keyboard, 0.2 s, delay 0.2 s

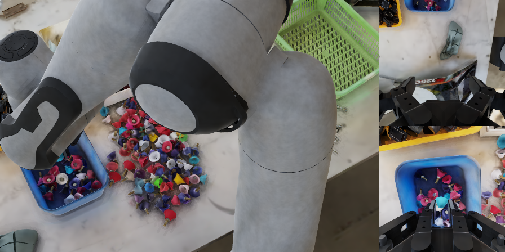R -259 1005 567, 0 100 -1, 92 0 39, 19. L -432 786 397, -3 100 1, 51 2 -86, 85. Camera 1093, 0 85 53, 100 0 0

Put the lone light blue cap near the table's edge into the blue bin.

R> a15 f11 w1 x19
